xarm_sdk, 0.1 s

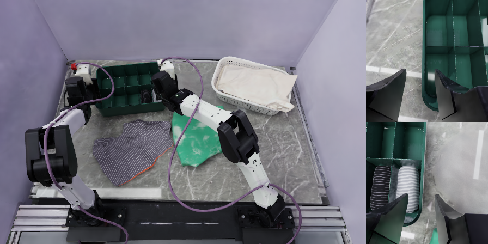R 501 74 113, 84 15 -52, 18 -98 1, 41. L 468 378 124, 87 13 -48, 15 -99 1, 43. Camera -147 22 964, 50 -2 -87, 0 -100 3
right.set_servo_cartesian([501.3, 73.7, 112.9, 178.5, -58.6, 11.7])
right.set_gripper_position(409)
left.set_servo_cartesian([468.1, 378.3, 124.4, 179.3, -61.4, 9.0])
left.set_gripper_position(424)

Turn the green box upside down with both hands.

right.set_servo_cartesian([507.3, 79.5, 118.7, 179.1, -59.8, 9.7])
right.set_gripper_position(405)
